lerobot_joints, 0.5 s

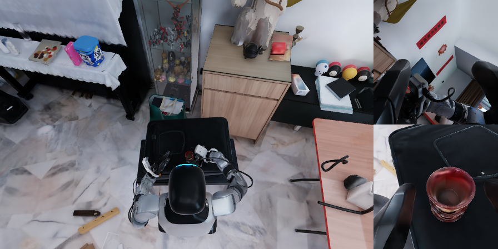R joints -36 -37 42 21 30 4 41, 313 -29 790, 31 81 -50, 94 -34 3, 68. L joints 5 21 -2 1 -73 15 -62, 253 92 926, 54 -66 52, -72 -5 69, 60. Camera -134 -16 1846, 53 1 -85, -1 -100 -2
{"right_j1.pos": -35.6, "right_j2.pos": -36.6, "right_j3.pos": 41.9, "right_j4.pos": 20.5, "right_j5.pos": 29.7, "right_j6.pos": 4.2, "right_j7.pos": 41.1, "right_grip.pos": 98, "left_j1.pos": 4.7, "left_j2.pos": 21.3, "left_j3.pos": -2.0, "left_j4.pos": 0.9, "left_j5.pos": -73.2, "left_j6.pos": 14.9, "left_j7.pos": -62.2, "left_grip.pos": 86}

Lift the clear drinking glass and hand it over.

{"right_j1.pos": -31.2, "right_j2.pos": -49.8, "right_j3.pos": 36.1, "right_j4.pos": 0.0, "right_j5.pos": 38.3, "right_j6.pos": 18.7, "right_j7.pos": 35.0, "right_grip.pos": 100, "left_j1.pos": 4.7, "left_j2.pos": 21.3, "left_j3.pos": -2.0, "left_j4.pos": 0.9, "left_j5.pos": -73.2, "left_j6.pos": 14.9, "left_j7.pos": -62.2, "left_grip.pos": 86}
